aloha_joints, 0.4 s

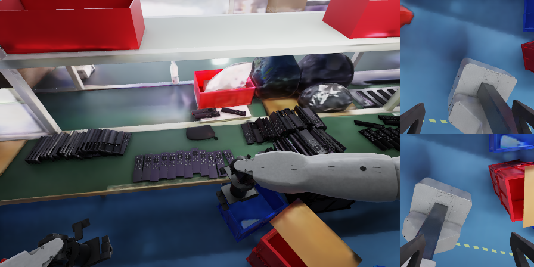R joints -72 -37 107 100 -139 -38 -59, 475 -70 202, -1 0 -100, 37 -93 0, 89. L joints -36 62 -2 -116 113 36 -48, 308 397 152, 14 -10 -98, 35 -92 14, 89. Torso joints -68. Base. Camera 159 62 906, 69 0 -73, 0 -100 0
[-0.621, 1.087, -0.038, -2.020, 1.978, 0.623, -0.846, 0.99, -1.256, -0.651, 1.866, 1.747, -2.431, -0.669, -1.035, 0.99, -0.068, 0.000, 0.000, 0.000]

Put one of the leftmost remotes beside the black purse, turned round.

[-0.621, 1.087, -0.038, -2.020, 1.978, 0.623, -0.846, 0.99, -1.256, -0.652, 1.866, 1.747, -2.431, -0.669, -1.035, 0.99, -0.068, 0.018, 0.007, -0.015]
